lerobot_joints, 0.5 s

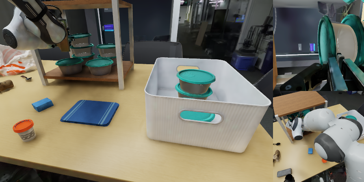R joints 32 29 10 -99 -147 143 59, 664 511 232, 92 36 -12, -11 -5 -99, 12. Camera 174 -316 338, 71 54 -46, 59 -80 -2
{"j1.pos": 32.3, "j2.pos": 28.9, "j3.pos": 9.9, "j4.pos": -99.3, "j5.pos": -146.6, "j6.pos": 142.7, "j7.pos": 58.8, "grip.pos": 13}

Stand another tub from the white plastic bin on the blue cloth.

{"j1.pos": 32.3, "j2.pos": 28.3, "j3.pos": 9.9, "j4.pos": -100.8, "j5.pos": -147.0, "j6.pos": 141.5, "j7.pos": 59.6, "grip.pos": 38}
